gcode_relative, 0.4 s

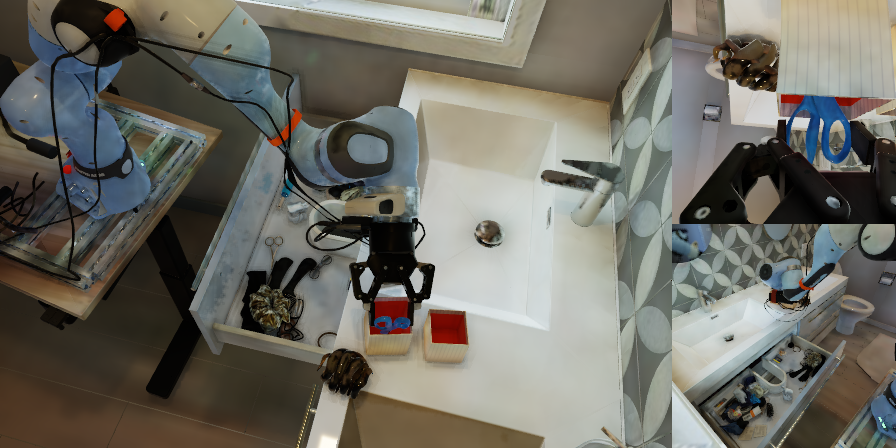R 731 -163 106, 31 -76 -56, 91 40 -4, 60. Camera 790 -544 930, -22 52 -82, 92 39 0

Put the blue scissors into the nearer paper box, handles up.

G91 G1 X0.2 Y-0.8 Z0.6 A0.2 B-0.1 C0.0 S76.2
